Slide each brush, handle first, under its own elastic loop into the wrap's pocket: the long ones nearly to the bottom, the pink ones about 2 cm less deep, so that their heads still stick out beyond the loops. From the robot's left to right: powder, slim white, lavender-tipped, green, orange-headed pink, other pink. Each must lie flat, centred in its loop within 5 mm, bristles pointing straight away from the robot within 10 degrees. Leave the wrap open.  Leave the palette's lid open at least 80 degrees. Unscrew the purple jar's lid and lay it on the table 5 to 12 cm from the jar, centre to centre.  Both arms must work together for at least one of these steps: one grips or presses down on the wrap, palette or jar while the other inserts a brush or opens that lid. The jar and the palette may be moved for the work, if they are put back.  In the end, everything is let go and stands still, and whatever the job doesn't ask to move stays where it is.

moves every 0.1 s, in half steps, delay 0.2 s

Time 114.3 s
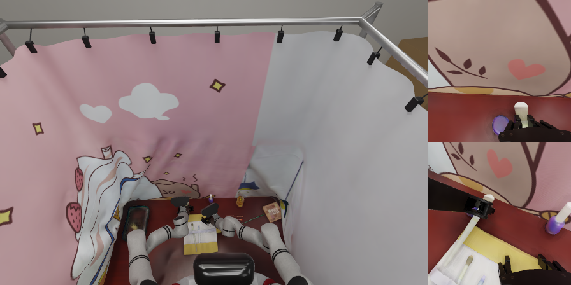C550 R489825377466580549582500558054e558731314 L458818388494579561600500509016e426729306

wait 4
R499504498
R499504498
R499504498
R500504497
R500504497
R500504497
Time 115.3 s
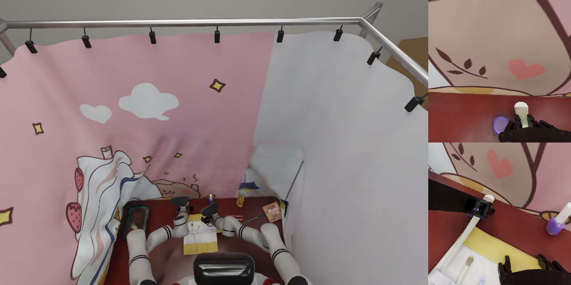C550 R489825377465580549582500558055e558731314 L458818388494579561600500509016e426729306

R500504497
R500504497
R500504497
R500504497
R500504497
R500504497
R500504497
R500504497
R500504497
R500504497 L500510497
R500504497 L500522497
R500504497 L505520481
R500504497 L507508468
R500504497 L506504464
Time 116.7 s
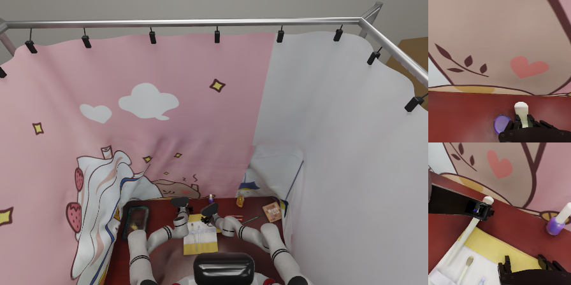C550 R489825377465580549582500558055e558731314 L458820388494579561600500509016e426730306

R500504497 L500502466
R500504497 L500502466e484496493
R500504497e495490507 L500502466e486494496
R500504497e494488508 L500506469497500500490
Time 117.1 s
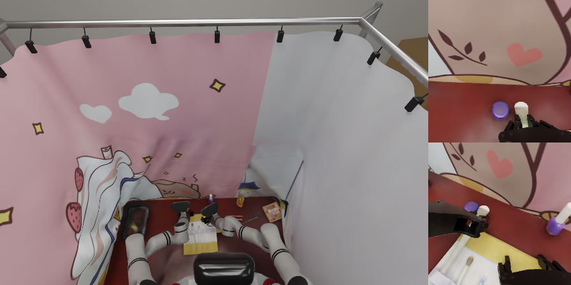C550 R489825377465580549582500558055e558731314 L459821381495579561600500509016e424731303

R500504497 L503512469492500499490
R500504497 L501514467489500499490
R500504497 L503512469490500501490
R500504497 L501510467493500501490e494490505
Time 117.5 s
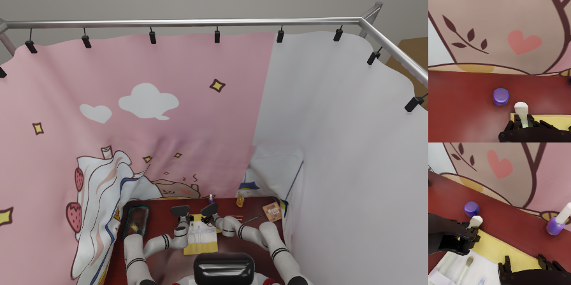C550 R489825377465580549582500558055e557730315 L459822374495582558600500509016e422731302

R502504496 L504508465494502500490e491492502
R502504496 L504504468
R500504497 L501504467
R500504497 L502504465497500500490
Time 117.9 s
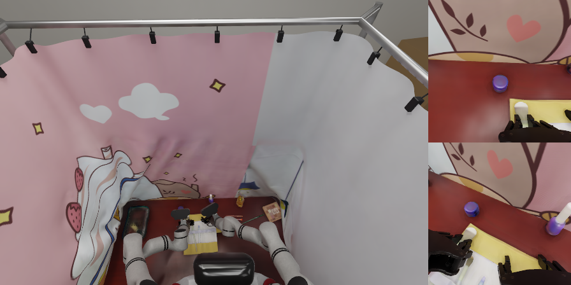C550 R489825377465580549582500558055e557730315 L460824368495584554600500509016e421729302

R502504496 L502504465e493500495
R502504496 L500504466
R502504496 L501502467
R502504496 L499502480
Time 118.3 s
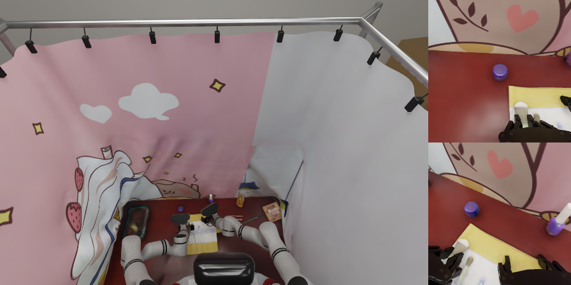C550 R489825377465580549582500558055e557730315 L461825361496585553600499509016e420730301

R502504496 L498502491
R502504496 L496502495
R502504496 L496502495
R502504496 L497502497
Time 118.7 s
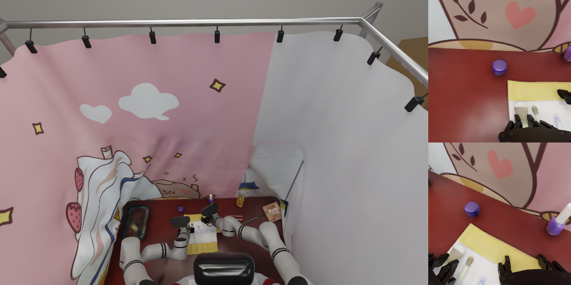C550 R489825377465580549582500558055e557730315 L461825358496585553600499508016e419731299

R502504496 L497502497
R502504496 L497502497
R502504496 L497502497
R502504496 L497502497
R502504496
R502504496
R502504496
R502504496
R502504496
R503480497 L499498498498500501514
R505456496 L499494498498500501508
R546444493 L507492505502500499505
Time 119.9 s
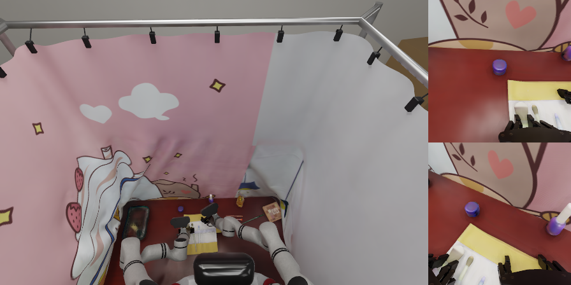C550 R489825376465580549582500558055e559729316 L461825357495585552600500509017e419731299

R589446485 L509492508
R622468486499512498460 L509472508
R626480491497522500460 L511452507
R601490496485544504473 L535442494496510498494
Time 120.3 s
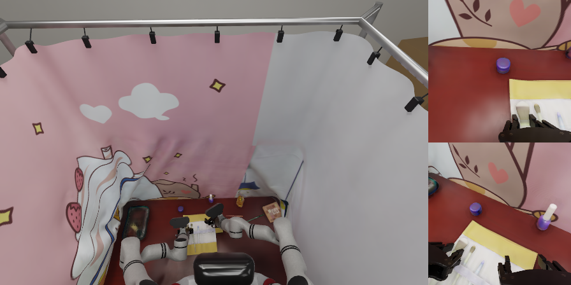C550 R498815371464580548582502558048e573726318 L460824356494586551599501510024e419730300

R581498503475564511492 L560444475489518499494
R567502502472570513500 L590456458485526497500
R568506497472570513500 L602468448482530500500
R567506499472570513500e500518487 L606476445480530498500
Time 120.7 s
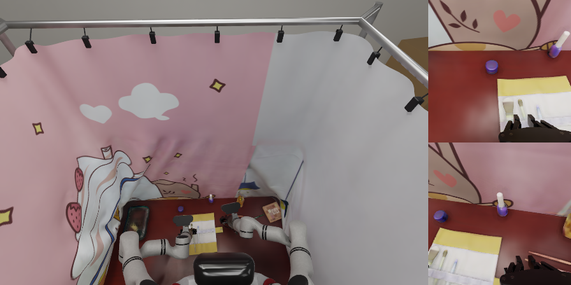C550 R517813370477585548596513524016e584726315 L467815351498589546600502502019e419726305

R568508497472570513500e498516488 L602476451482528497500
R567510496472572513500 L572482468487520497500
R566510497472570513500 L554486481493514498500
R564506498472570513500 L527492495499506498500
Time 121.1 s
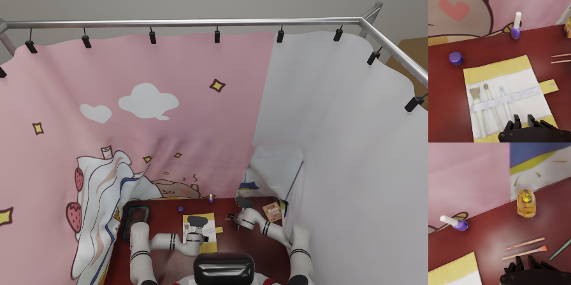C550 R531815369491592538592522469016e585729313 L485811340505595532598501482018e428723312

R562504500472570513500 L518494500e503506497
R559502502473564512500 L509494505
R555502503476558512500 L513494503
R535500504485540507500 L513494503
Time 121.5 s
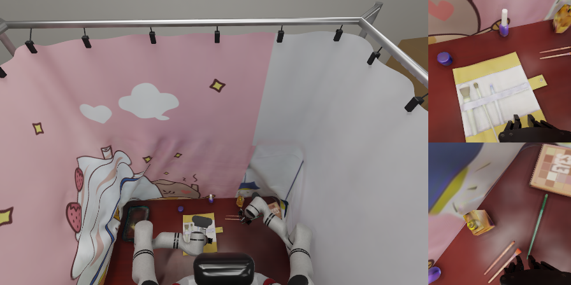C550 R545817368496598520562518423016e584728314 L488811338505595530598501479018e431723313

R521498503493522504500 L513496503
R505496503497510503500 L509496505
R504496505 L505498503
R500496506
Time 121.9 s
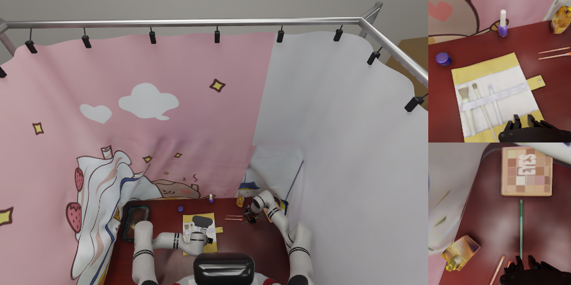C550 R551817368495599511540512409016e584726316 L489810338506595530598500478018e431723313

R500496506
R501496504
R500496503
hold
hold
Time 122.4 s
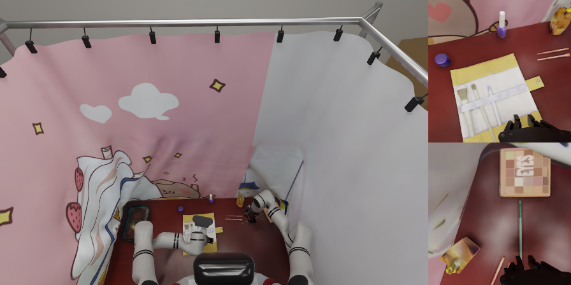C550 R551817368495599511539512409016e583726316 L490810338507595530598500478018e432723313

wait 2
L485504513502492499500
L468510527504482499500
L434518552508466501500
L417524569511454501500
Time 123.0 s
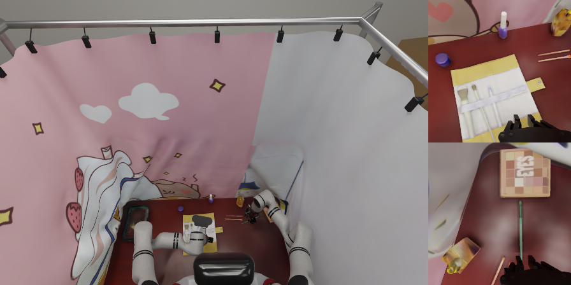C550 R552817369496599511539512409016e584726316 L488811340506595532598500482018e431723312

L408530574514450501500
L414534569514450501500
L448546538506472500500e504536473
L483554511502494499500e508534475
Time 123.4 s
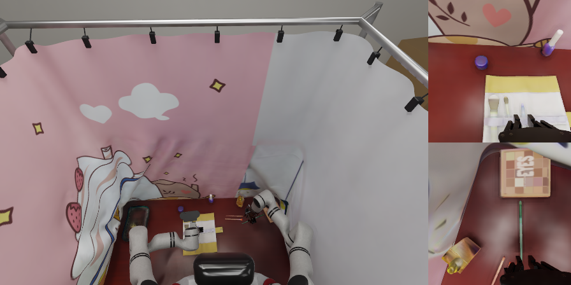C550 R552817369495599511539512409016e584726316 L472816354494591540599500514018e427727308

L502546496
L500530497
L502516499500500500491
L499510496498500501491
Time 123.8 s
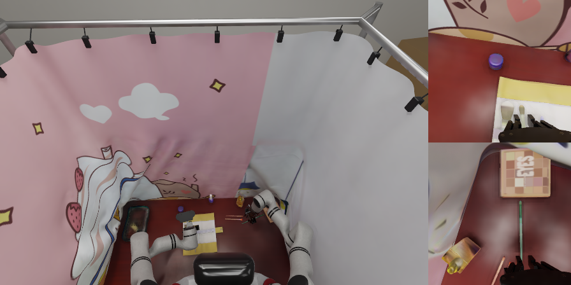C550 R551817369495599511539512409016e584726316 L467825358491591541598500521018e428732305

L500506497500500500495
L500504497
L499504498500500500490
L499504498498498501490
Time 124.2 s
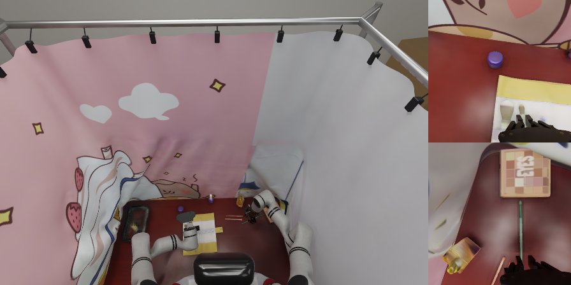C550 R552817369495599511539512409016e584726316 L468826358491590542598500521010e429732304

L500502497498498501495
L500502497499500498495
L499502496499500498495
hold
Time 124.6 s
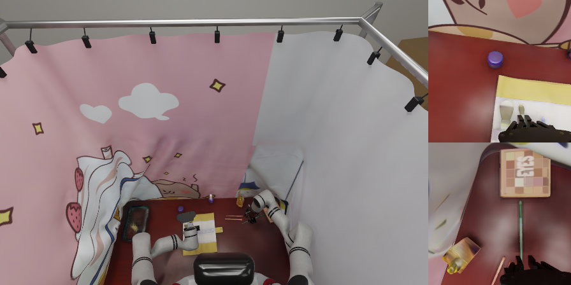C550 R552817369495599511539512409016e584726316 L468827358491591542598500522006e429733304

hold
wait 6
L498500510
L494498521
L493498532
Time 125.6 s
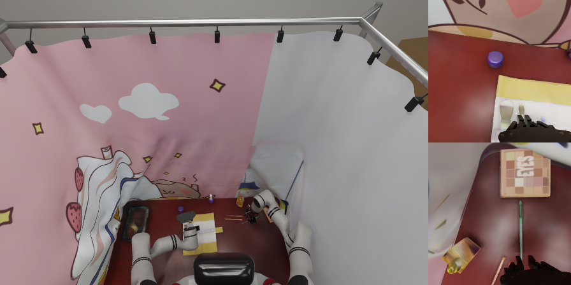C550 R552817369495599511539512409016e584726316 L468827358491591541598500521006e429732304

L491496542
L487496547507500502495
L500500500500500500495
L500500500
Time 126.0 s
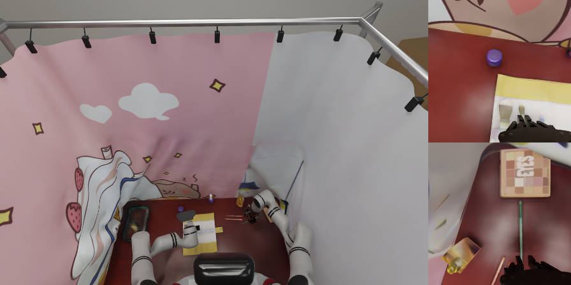C550 R552817369495599511539512409016e584726316 L468826357492592538598499521005e429732305

L498496507
L500498494
L503496495
L503498500
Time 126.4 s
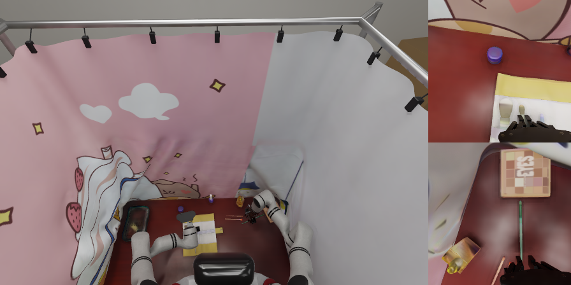C550 R552817369495599511539512409016e584726316 L468827356492592538598499521005e429732305

L502498506
L501498507
L500496506
L500496506
L501494507506500500495
L500492506510498502495
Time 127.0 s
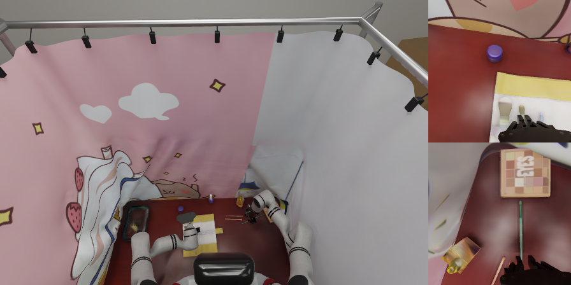C550 R552817369496599511539512409016e584726316 L469827355492592538598500521005e429732304

L500496500507500502495
hold
hold
hold
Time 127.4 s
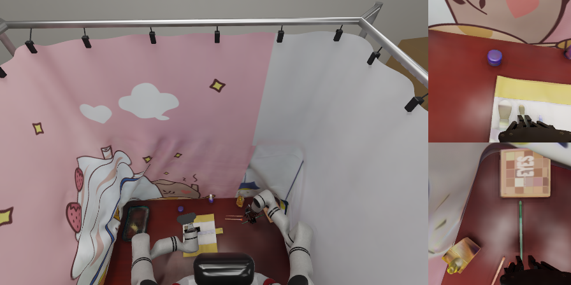C550 R552817369496599511539512409016e584726316 L469825356491590542598499522005e429733304

hold
L496502511
L492502522501500502495
L490500532
L493498532
L496498532
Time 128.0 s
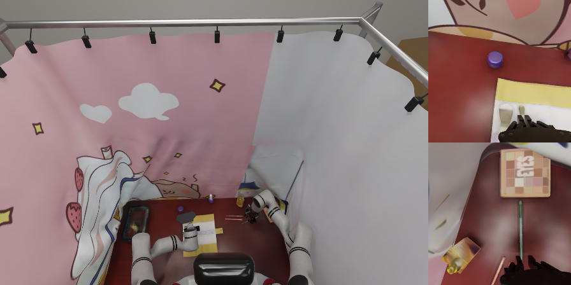C550 R552817369496599511539512409016e584726316 L467826358491590543598500522005e429732304

L493496532
L491496533
L491496533
L499496533504506502495
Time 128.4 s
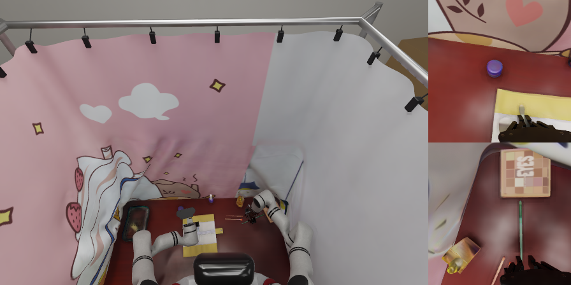C550 R552817369496599511539512409016e584726316 L466826364491590543598500521005e430731306

L504496530507510502495
L506498529507514502495
L506498526507516502495
L501496517506510500495
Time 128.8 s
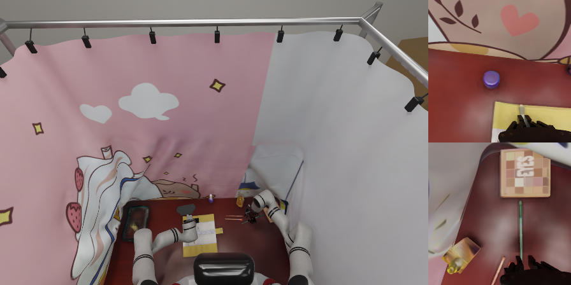C550 R552817369496599511539512409016e584726316 L467826370492589545599500517005e431730308

L496498508
L497500503
L497500503
L497500503
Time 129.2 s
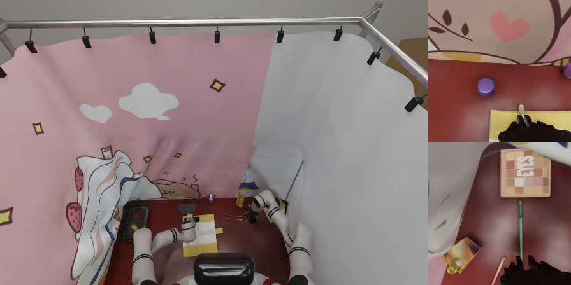C550 R552817369496599511539512409016e584726316 L468826373495587548599500511005e430730307

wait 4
R516516507 L498498494503500500495
R533530514 L498498486506500500495
R537538516501504502500 L499500480
R533540517 L500502482
R519534510 L501502483503498500495
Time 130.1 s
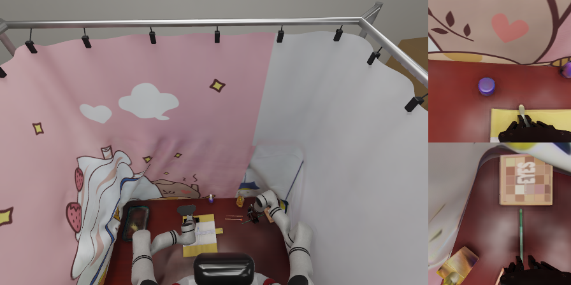C550 R557821371496599511539512408016e583726316 L467825371495586550599500511005e429731306

R501524504 L500502482
R488514502501498502494 L505504475e497494503
R493510501500500500494 L506504476e498492507
R496506501 L505500478
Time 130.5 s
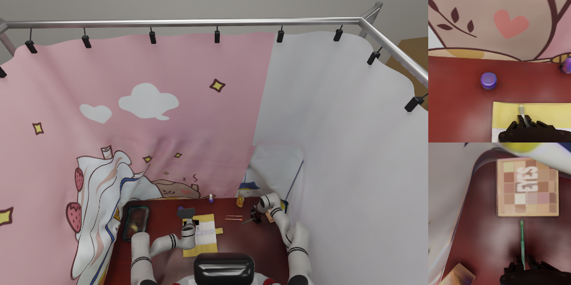C550 R561827372496599511537512408015e581727316 L467826368494585552599500512005e428732304

R494506502 L505500475
R496506501500498500491 L504502471
R496504501501498502491 L506502469
R497502500 L507502468497500500495e497498500
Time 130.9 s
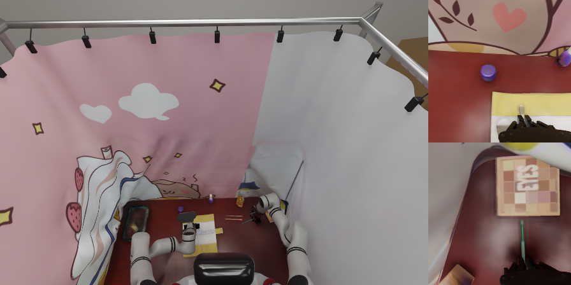C550 R561828372496599511537512408006e580727316 L468826363494585552599500511006e427732304

L507502468e497498500
R497480500 L504498483
R497460500 L500500494
R482460481499486498497
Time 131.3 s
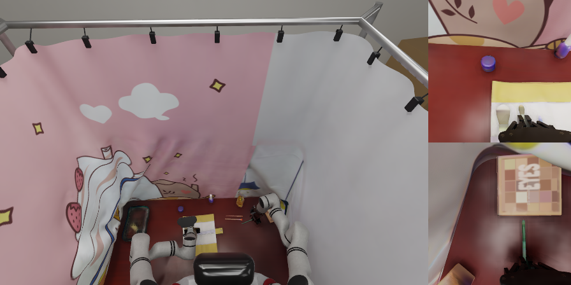C550 R560827372495599511537512408004e581727316 L469826357494586551599501511006e427732304

R464470457499474498497
R435486435500460500497
R427498423500452497497
R416502416499450498497 Le499492508
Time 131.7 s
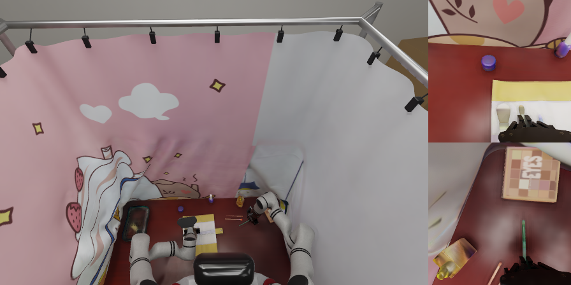C550 R553820367493599511550513414004e585727314 L469826357494586551599501511006e427732303

R412502417498450501497 Le501490510
R413502419500448500497e474526488
R412500417500448500497e464524491
R419500425498454501497
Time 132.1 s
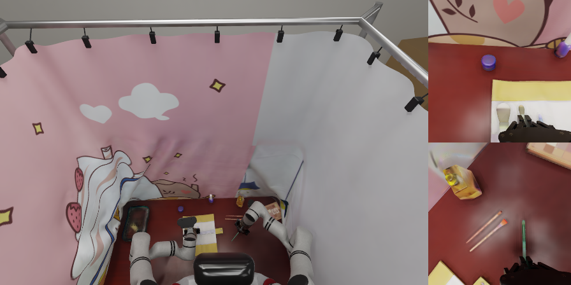C550 R535820350491599508577513438004e584731311 L469826357494586551599501511006e427731304

R429500434500460500497
R451498457502472499497
R467498473500480500497
R488500492500490500497
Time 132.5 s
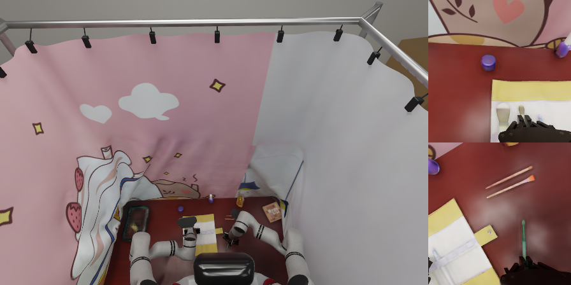C550 R520821336488599505592512464004e578735310 L469826357494586551599501511006e427731304

R495500497
hold
hold
hold
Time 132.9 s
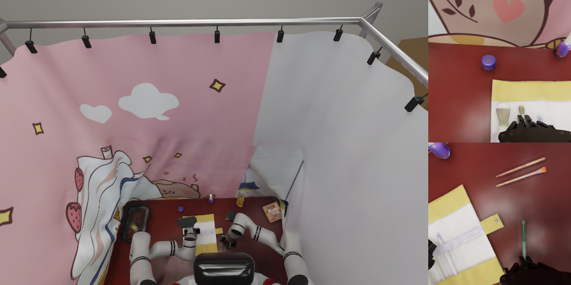C550 R518821334488599504594512469004e576735310 L469826357494586551599501511006e427731305

R498516501 L500496500500500500514
R500534500 L500492500500500500508
R500536497 L498494501500500500505
R499530498
R499512498500500500514 L501482502
R500498497500500500512 L501464502
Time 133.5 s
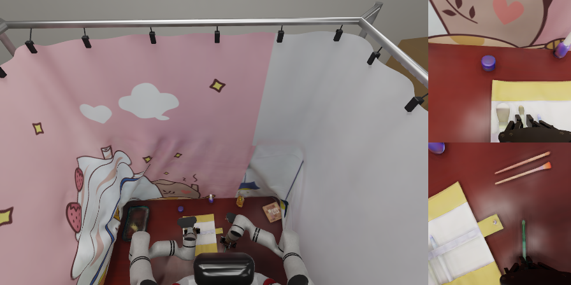C550 R518826334488599504595512470004e575736309 L469825356494586551599500511014e426730305

R500494497500500500509e503486513 L514450488497508500504
R503498500e504484515 L527444472491514502500
R502476506 L553456451483522501500
R504454505 L569468436480530501500
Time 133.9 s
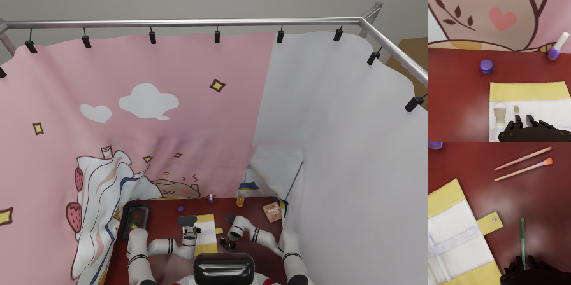C550 R517827333488599503595512470015e575735310 L471818354496587549600500507015e425727307

R544452515499520498500 L571476435480530501500
R584462526496540495500 L563480444482526500500e528496515
R620478535495552491500 L546486459487518500500e521502506
R626486535495558494500 L531490469492510499500
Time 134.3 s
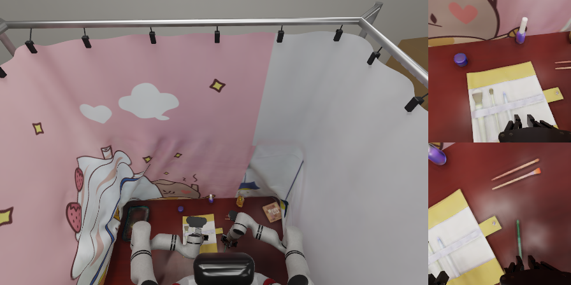C550 R521819335488599504591512461015e580732312 L484811342504593536599501487017e429722313

R632490533495560494500 L517494486496506501500
R632490533494560492500 L507498496
R629490533494560492500
R629490533495560494500
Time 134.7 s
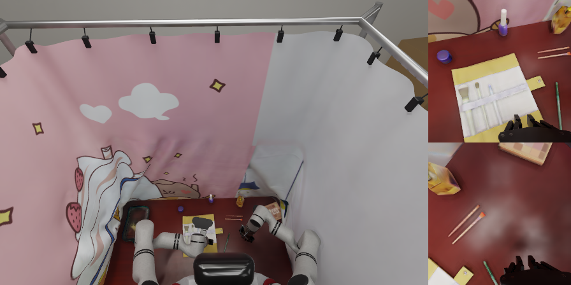C550 R546815342494600504568507427015e593730308 L489810336506595531598500480017e432722314

R618490529495552494500
R606490523495546494500
R571492516496532498500e512496493
R546496508497520497500e506500495
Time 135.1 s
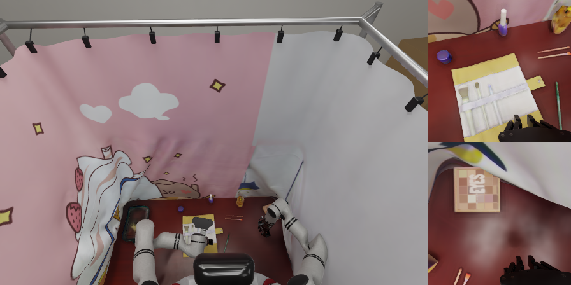C550 R570813349499600501534502406015e601726305 L489810336506595530598501480017e432722314

R518500500499510498500
R507500499
hold
hold
